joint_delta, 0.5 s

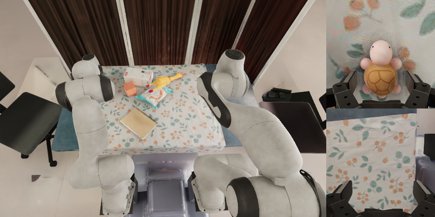R joints -1 -42 -1 -152 1 113 46, 340 -256 320, 5 2 -100, -100 5 -5, 85. L joints 9 42 6 -97 -6 139 128, 651 419 21, 0 0 -100, -43 90 0, 68. Camera -184 15 1103, 53 -2 -85, -3 -100 1

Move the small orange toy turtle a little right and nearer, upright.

L500502499497500508495501
